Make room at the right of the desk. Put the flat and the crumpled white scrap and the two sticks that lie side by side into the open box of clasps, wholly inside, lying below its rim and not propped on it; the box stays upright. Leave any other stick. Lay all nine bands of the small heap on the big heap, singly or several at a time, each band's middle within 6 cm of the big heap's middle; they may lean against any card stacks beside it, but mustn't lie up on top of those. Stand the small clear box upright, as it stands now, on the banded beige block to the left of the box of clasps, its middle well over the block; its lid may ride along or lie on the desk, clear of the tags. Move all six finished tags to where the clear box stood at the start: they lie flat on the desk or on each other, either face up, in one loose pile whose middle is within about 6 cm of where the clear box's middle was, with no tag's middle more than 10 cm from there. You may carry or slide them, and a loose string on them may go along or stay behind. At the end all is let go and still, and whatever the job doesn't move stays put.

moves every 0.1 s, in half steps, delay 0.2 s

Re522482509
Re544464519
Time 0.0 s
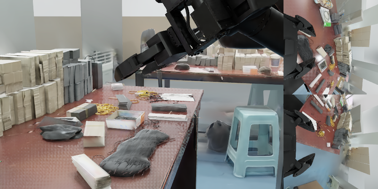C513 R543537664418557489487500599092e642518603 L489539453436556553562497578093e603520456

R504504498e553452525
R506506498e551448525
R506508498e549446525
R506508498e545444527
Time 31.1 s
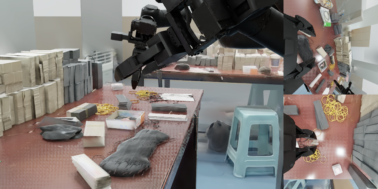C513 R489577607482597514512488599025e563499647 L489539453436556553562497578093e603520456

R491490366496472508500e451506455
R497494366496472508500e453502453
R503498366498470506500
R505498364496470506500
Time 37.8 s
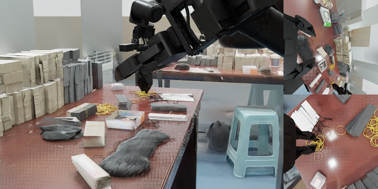C513 R502587630500600500432500573014e559478657 L489539453436556553562497578093e603520456

R500504500
R500504500500500500495
R500502502500500500495e496490500
R500502502500500500493e496490500
R502498502500500500495
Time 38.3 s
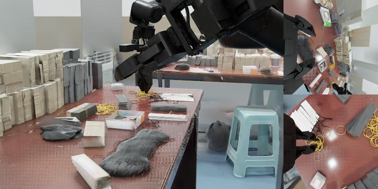C513 R502587630500600500432500573012e559478657 L489539453436556553562497578093e603520456

R500500500500500500495
R500500500500500500495
R500500500500500500495
R500500500500500500495
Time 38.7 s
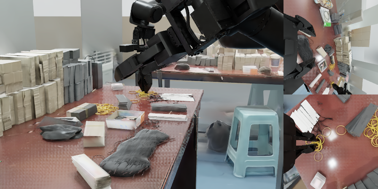C513 R502587631500600500432500573008e559477657 L489539453436556553562497578093e603520456

R500496500500500500505
R500492500
R500484500
R500478498
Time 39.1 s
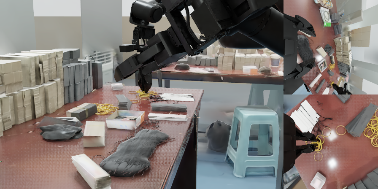C513 R502587631500600500432500573007e559477657 L489539453436556553562497578093e603520456

R492466494
R488456490
R488468492
R492486496
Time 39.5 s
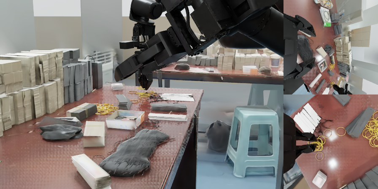C513 R503583630501600500432500573007e559475657 L489539453436556553562497578093e603520456

hold
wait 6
R510482480
R519462460
R528438427496500502500
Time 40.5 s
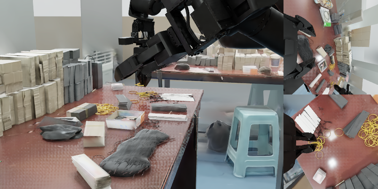C513 R502579629500600501432500574007e559474658 L489539453436556553562497578093e603520456

R536422411
R536416401e484484494
R532416399494498504500e474454495
R508420404
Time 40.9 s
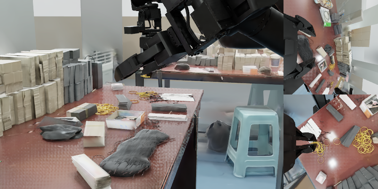C513 R509566615500600500433500574007e558474657 L489539453436556553562497578093e603520456

R482426402500498504500
R434454413
R402478430500500502500
R385494437498502502500e420478416
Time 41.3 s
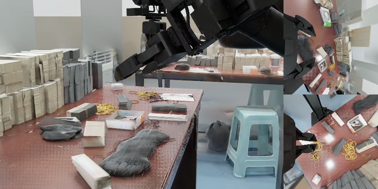C513 R506550593497600497432500573007e546464649 L489539453436556553562497578093e603520456

R379498441498502504500e428478410
R375498447500500504500
R379500445498500504500
R399516446
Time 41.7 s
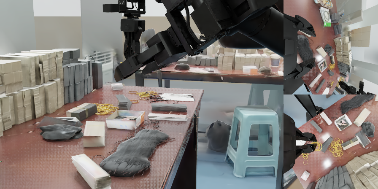C513 R486549582496600496432500573007e533461634 L489539453436556553562497578093e603520456

R421534456e468488415
R453550473e481494440
R472552499
R490558504
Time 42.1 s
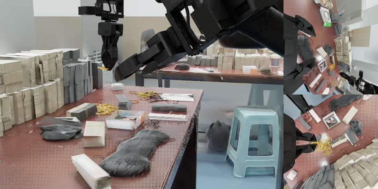C513 R467553571494600493432501573007e524461617 L489539453436556553562497578093e603520456

R500564500
R502564498
R502564500
R502564500
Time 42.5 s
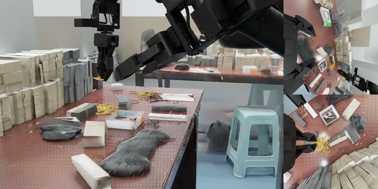C513 R464563571493600494432500573007e523464611 L489539453436556553562497578093e603520456

R504564502
R504564500
R504564498
R504558500
